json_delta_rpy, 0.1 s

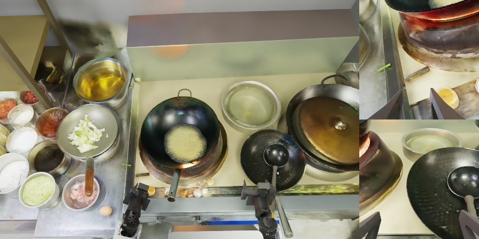R 448 -239 169, 94 1 -35, 1 -100 0, 89. L 447 258 123, 87 -7 -49, -25 -92 -31, 32. Camera 73 54 1372, 50 2 -87, 0 -100 -2

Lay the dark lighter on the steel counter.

{"left": {"position": {"x": 2.2, "y": -0.7, "z": -6.1}, "rotation": {"roll": 3.9, "pitch": 1.5, "yaw": -3.8}, "grip": 0.35}}
